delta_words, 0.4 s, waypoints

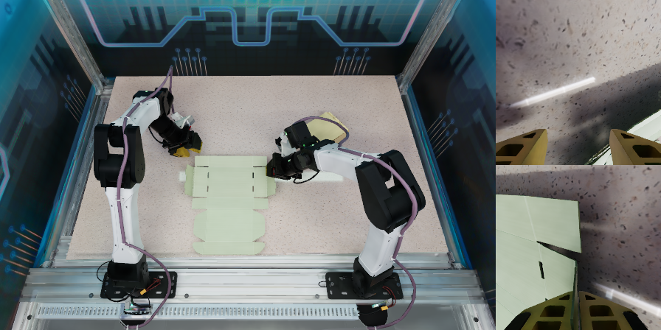R 68 909 496, -56 81 16, 83 55 11, 0. L -183 909 577, 50 86 -11, 86 -50 -3, 44. Camera 946, 0 86 50, 100 0 0

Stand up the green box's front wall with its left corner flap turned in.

R cw 1 close 1 L right 5 up 7 near 12 tipnear 4 tipright 2 open 1
